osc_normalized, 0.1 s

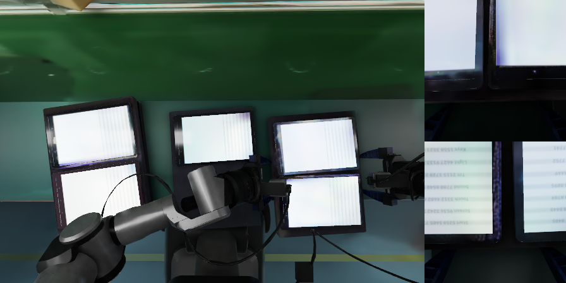R 223 -478 25, -1 29 -96, 100 5 0, 99. L 208 -177 21, 4 -68 -73, -100 -6 0, 99. Camera 300 -1 734, 4 1 -100, -1 -100 -1

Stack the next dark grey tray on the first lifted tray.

[-0.001, 0.001, 0.005, 0.000, 0.000, 0.000, -0.95, 0.005, 0.002, 0.003, 0.000, 0.000, 0.000, -0.96]
